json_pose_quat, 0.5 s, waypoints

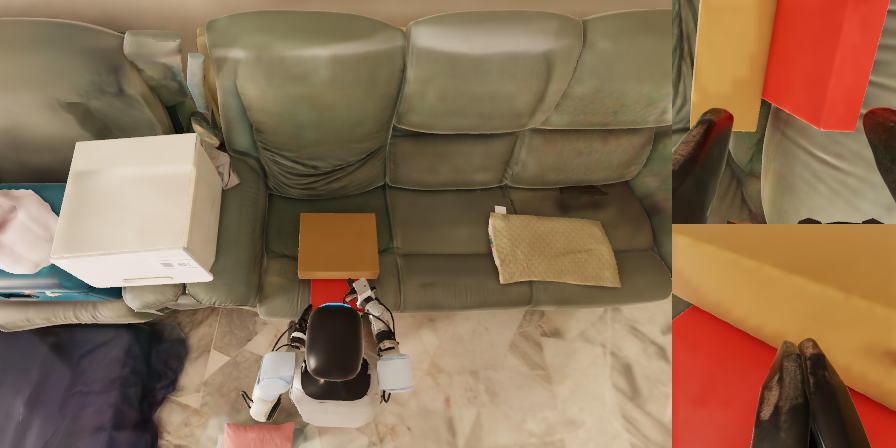R 272 -48 561, 70 53 -48, 55 -83 -11, 0. L 149 85 558, 82 -30 -49, -56 -18 -81, 75. Camera 69 10 1797, 33 0 -95, 3 -100 1
{"right": {"position": [0.272, -0.048, 0.561], "rotation": [0.194, -0.830, -0.221, -0.474], "gripper": 0.000}, "left": {"position": [0.149, 0.085, 0.558], "rotation": [0.208, -0.618, 0.605, -0.458], "gripper": 0.075}}

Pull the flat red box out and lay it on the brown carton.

{"right": {"position": [0.273, -0.046, 0.562], "rotation": [0.197, -0.828, -0.223, -0.476]}, "left": {"position": [0.149, 0.070, 0.539], "rotation": [0.245, -0.536, 0.686, -0.426], "gripper": 0.074}}
